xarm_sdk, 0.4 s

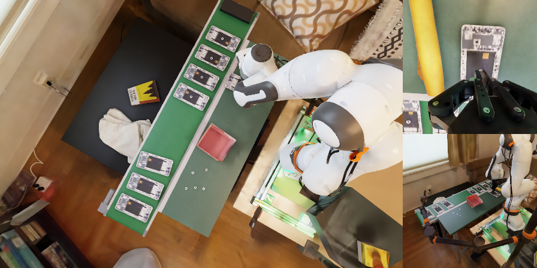R 381 -180 323, -2 -1 -100, -13 99 -1, 9. Camera 374 217 1407, 5 -8 -100, -85 -52 0
arm.set_servo_cartesian([381.3, -180.0, 323.4, -179.5, -1.1, -172.8])
arm.set_gripper_position(88)

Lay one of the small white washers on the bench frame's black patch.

arm.set_servo_cartesian([382.2, -178.7, 312.7, -179.9, 0.0, -172.3])
arm.set_gripper_position(0)
